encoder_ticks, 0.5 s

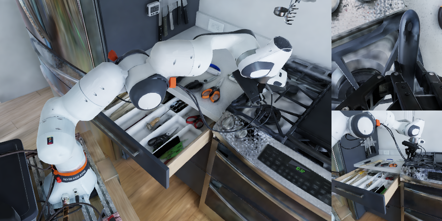R joints -16 48 7 -56 13 105 -12, 772 -100 100, 8 28 -96, 6 96 28, 27. Camera 33 -660 873, 35 61 -71, 87 -50 0
1860,2593,2125,1409,2198,3247,1910,27

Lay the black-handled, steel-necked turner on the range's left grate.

1857,2596,2129,1403,2203,3253,1905,0
